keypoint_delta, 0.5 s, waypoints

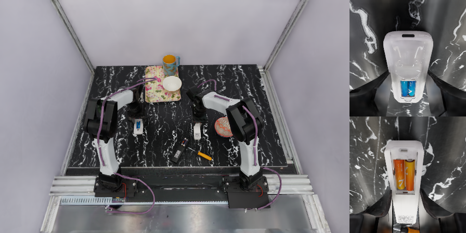R 108 942 494, -3 99 13, 100 3 0, 35. L -217 943 518, -1 99 10, 100 0 6, 48. Camera 958, -1 86 50, 100 1 0

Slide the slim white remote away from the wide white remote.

R509501497520502497498498494 L501498502490500502511501503
